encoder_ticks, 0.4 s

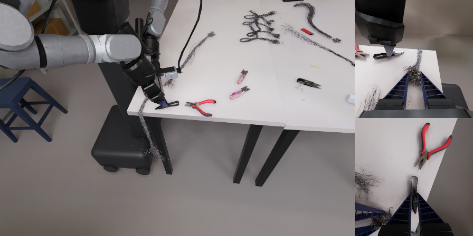R joints 5 -69 43 -130 -16 51 -44, 207 -263 15, 38 14 -91, 33 -94 -1, 16. L joints -38 20 -94 -92 -10 19 50, 118 -196 10, 5 -85 -53, -100 -6 0, 33. Camera 365 -774 552, -15 63 -76, 99 12 -10
2109,1267,2536,568,1871,2623,1543,16,1618,2272,981,999,1938,2261,2612,33

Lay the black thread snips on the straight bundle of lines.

2244,1269,2484,423,1992,2744,1701,0,1618,2272,981,999,1938,2261,2612,28
